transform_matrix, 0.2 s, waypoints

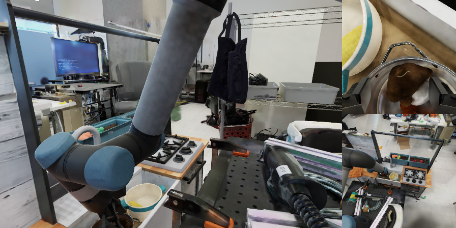R 610 13 81, -14 -43 -89, -64 73 -25, 54. Camera 274 355 502, 45 -86 -25, -89 -46 0
matrix: -0.755 -0.640 -0.143 0.610 -0.535 0.727 -0.430 0.013 0.379 -0.248 -0.891 0.081; gripper: 0.054

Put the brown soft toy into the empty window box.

matrix: -0.756 -0.639 -0.143 0.609 -0.535 0.728 -0.428 0.010 0.378 -0.247 -0.892 0.078; gripper: 0.050
